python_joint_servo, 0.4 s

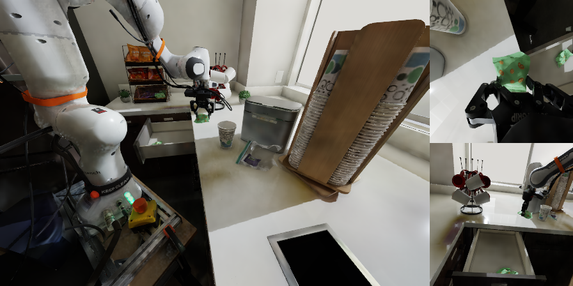R joints 18 2 -17 -130 0 133 -22, 521 8 80, -1 -1 -100, -38 93 -1, 71. Camera -71 -508 412, 68 49 -55, 59 -81 1
arm.servo_j([0.315, 0.041, -0.298, -2.275, -0.003, 2.321, -0.376])
arm.gripper.move(0.071)

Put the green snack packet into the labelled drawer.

arm.servo_j([0.364, -0.003, -0.238, -2.318, -0.014, 2.327, -0.070])
arm.gripper.move(0.060)
